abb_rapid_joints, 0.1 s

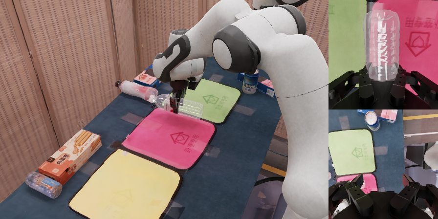R joints -1 -41 0 -153 0 112 46, 332 -255 324, 1 0 -100, -100 3 -1, 85. L joints -19 36 -13 -104 11 139 88, 562 -87 75, 1 -1 -100, -15 99 -1, 47. Camera 64 814 880, 42 -66 -62, -85 -53 -1
T_ROB_R: MoveAbsJ [-0.6,-41.0,-0.2,-152.9,0.1,112.3,45.7], vmax, fine, tool0;
T_ROB_R: g_MoveTo 85.0;
T_ROB_L: MoveAbsJ [-19.4,35.7,-12.9,-103.5,11.5,138.8,88.3], vmax, fine, tool0;
T_ROB_L: g_MoveTo 46.7;

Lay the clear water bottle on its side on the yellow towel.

T_ROB_L: MoveAbsJ [-19.2,33.5,-13.0,-105.6,10.7,138.0,87.1], vmax, fine, tool0;
T_ROB_L: g_MoveTo 6.5;
